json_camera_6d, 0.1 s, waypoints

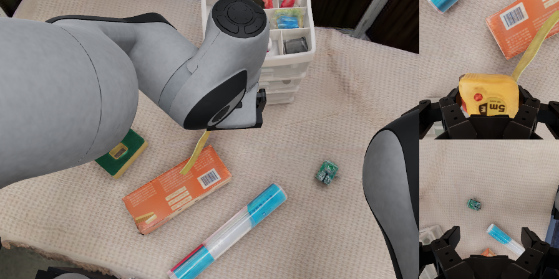R 269 50 560, -1 33 94, -21 92 -33, 85. L 34 -49 780, -1 32 95, -100 5 -3, 70. Camera 843, 0 -33 -94
{"right": {"position": [0.269, 0.050, 0.560], "rotation": [0.978, 0.202, -0.060, -0.210, 0.922, -0.326], "gripper": 0.085}, "left": {"position": [0.034, -0.049, 0.780], "rotation": [0.060, 0.947, -0.314, -0.998, 0.054, -0.028], "gripper": 0.070}}

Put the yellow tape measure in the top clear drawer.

{"right": {"position": [0.269, 0.050, 0.560], "rotation": [0.978, 0.202, -0.060, -0.210, 0.922, -0.326], "gripper": 0.085}, "left": {"position": [-0.001, -0.045, 0.747], "rotation": [0.443, 0.845, -0.298, -0.896, 0.419, -0.144], "gripper": 0.030}}
